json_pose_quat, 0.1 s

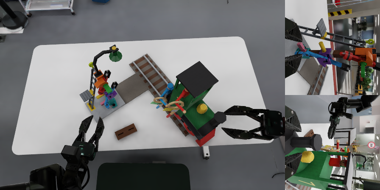R 325 -283 231, 16 95 -25, 99 -16 1, 47. L 368 191 117, 95 -16 -26, -16 -99 -1, 28. Camera 161 -12 856, 39 1 -92, 0 -100 -1
{"right": {"position": [0.325, -0.283, 0.231], "rotation": [0.394, -0.603, -0.514, -0.467], "gripper": 0.047}, "left": {"position": [0.368, 0.191, 0.117], "rotation": [0.046, 0.792, -0.069, 0.606], "gripper": 0.028}}

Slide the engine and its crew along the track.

{"right": {"position": [0.321, -0.297, 0.232], "rotation": [0.391, -0.605, -0.514, -0.465], "gripper": 0.048}}
